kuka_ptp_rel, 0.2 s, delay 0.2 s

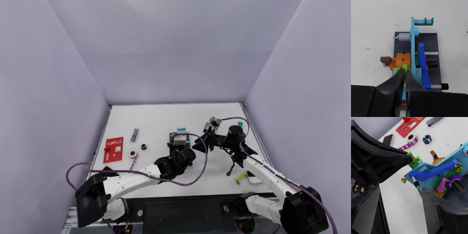R joints 16 71 41 15 -55 21, 270 -75 239, 30 94 -14, 78 -33 -54, 60. L joints -64 87 60 -9 -56 -31, 289 21 200, 94 -3 -33, -4 -100 -2, 5. Camera -55 41 878, 62 -2 -79, -4 -100 0

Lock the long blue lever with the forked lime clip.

R: PTP_REL {A1 0.02, A2 -0.01, A3 0.01, A4 0.07, A5 0.04, A6 0.37}
R: GRIP(60.2)
L: PTP_REL {A1 -0.11, A2 0.15, A3 0.22, A4 -0.51, A5 -0.23, A6 -0.46}
L: GRIP(0.0)
